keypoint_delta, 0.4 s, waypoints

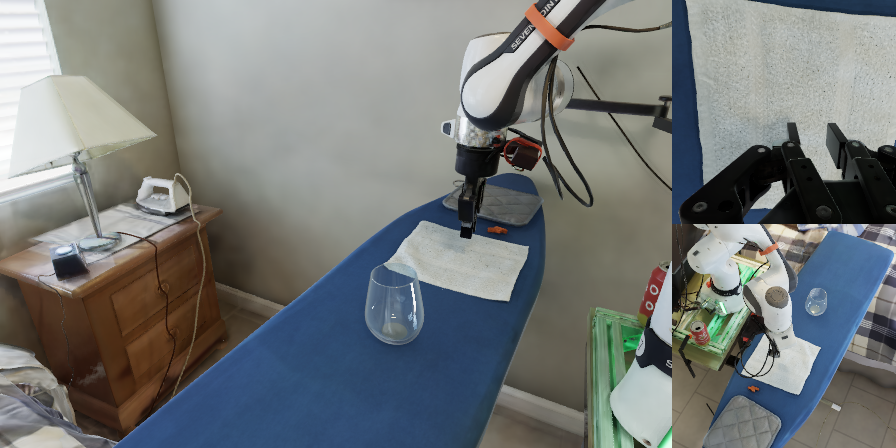R 252 374 767, -1 100 -2, -45 -3 -89, 29. Camera 429, -1 43 91, 100 1 0

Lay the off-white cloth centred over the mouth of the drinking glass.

R431502405507498509502501501
